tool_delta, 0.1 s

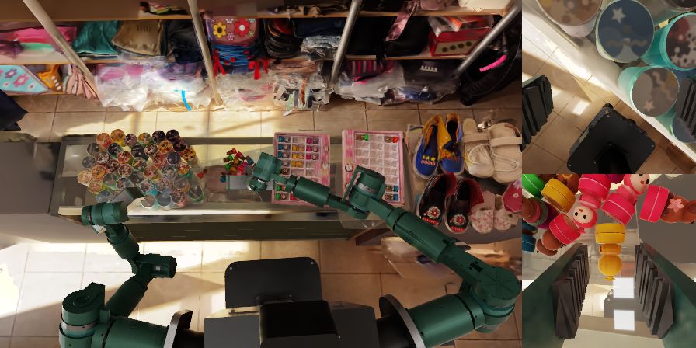R -65 1233 362, -17 94 31, 98 17 3, 29. L -438 1164 257, -1 96 29, 74 -19 65, 80. Camera 1272, -1 95 30, 100 1 0

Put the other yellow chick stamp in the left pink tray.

R498500508500500500499 L500500500
